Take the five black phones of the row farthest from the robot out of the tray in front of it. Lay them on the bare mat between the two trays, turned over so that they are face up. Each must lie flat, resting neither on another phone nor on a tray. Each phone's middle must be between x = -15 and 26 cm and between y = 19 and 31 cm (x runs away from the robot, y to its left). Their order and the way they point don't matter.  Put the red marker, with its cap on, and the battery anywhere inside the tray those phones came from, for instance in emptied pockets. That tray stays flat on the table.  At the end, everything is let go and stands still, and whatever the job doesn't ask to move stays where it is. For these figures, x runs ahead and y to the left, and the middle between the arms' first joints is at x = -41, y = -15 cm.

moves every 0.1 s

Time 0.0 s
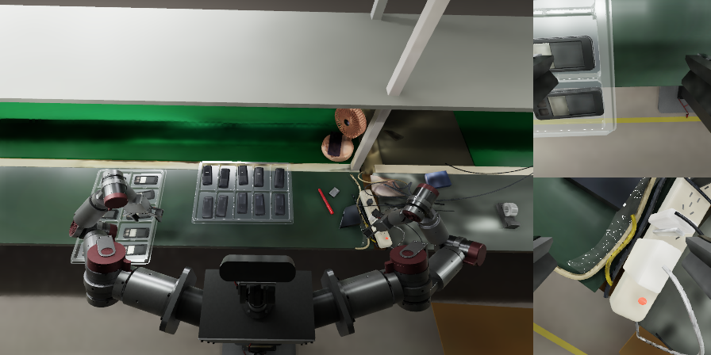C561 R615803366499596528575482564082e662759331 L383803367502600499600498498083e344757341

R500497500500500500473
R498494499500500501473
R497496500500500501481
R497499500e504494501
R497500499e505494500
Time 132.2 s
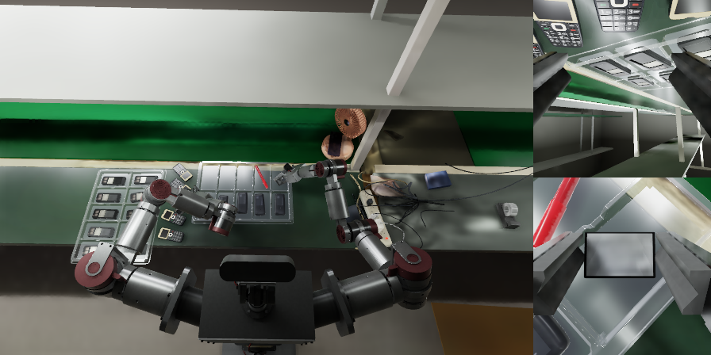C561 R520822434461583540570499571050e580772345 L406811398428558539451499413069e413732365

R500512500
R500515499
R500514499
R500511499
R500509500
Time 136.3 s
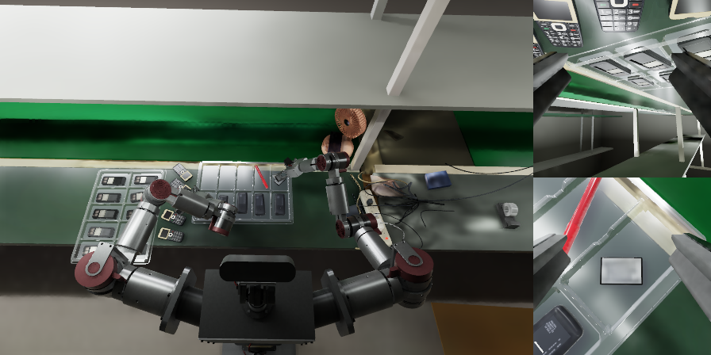C561 R520810434460583539570500571068e578768349 L406811398428558539451499413069e413732365

done
